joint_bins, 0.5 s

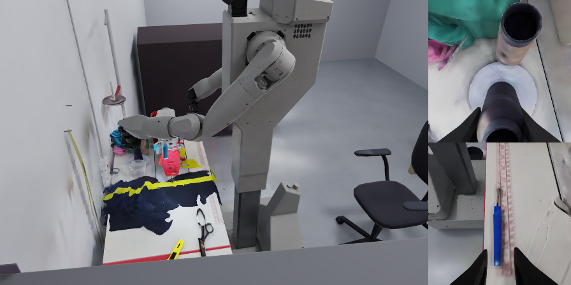R joints 29 -45 -6 72 -2 39 75, 220 -492 42, 1 74 -67, 100 -2 0, 26. L joints 43 -4 -59 -41 -21 15 62, 588 -217 112, -11 -44 -89, -97 24 0, 34. Torso joints -100. Base. Camera 428 1339 1170, -14 -81 -56, -98 18 0

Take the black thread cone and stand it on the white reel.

125 131 131 125 132 130 125 83 128 128 128 128 128 128 128 67 128 128 128 128
